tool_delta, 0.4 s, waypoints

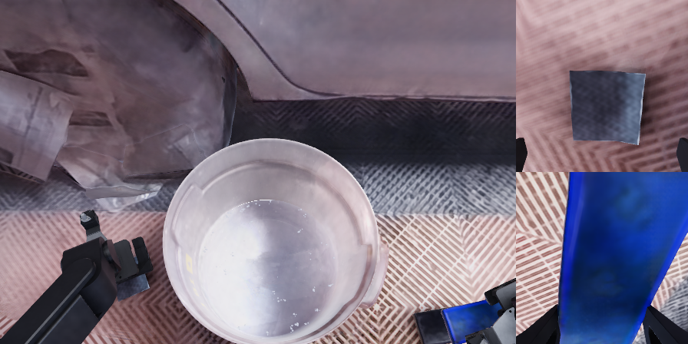R 392 712 77, 4 99 14, -39 -11 91, 53. L -275 827 169, -5 99 10, 92 1 40, 99. Camera 896, 0 91 42, 100 0 0

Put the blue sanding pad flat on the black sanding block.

R499483597502497501486 L500500500500500500501
